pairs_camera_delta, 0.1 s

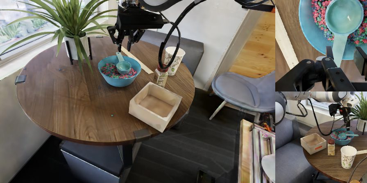R -54 -172 593, -18 58 79, -93 17 -34, 34. Camera 399, 10 -74 -66

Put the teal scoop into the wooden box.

position x=-3 y=+6 z=+8 rotation rx=-0.1 ry=+0.7 rz=+0.6
